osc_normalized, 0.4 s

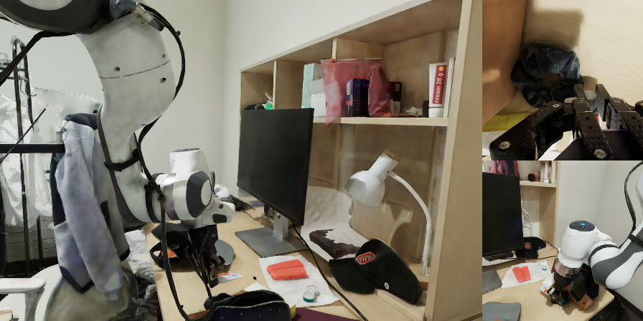R 553 119 66, 20 2 -98, -9 100 0, 17. Camera 234 -495 472, 54 83 -14, 84 -55 2

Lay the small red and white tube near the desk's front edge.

[-0.281, 0.048, -0.056, 0.002, -0.008, 0.168, 0.93]
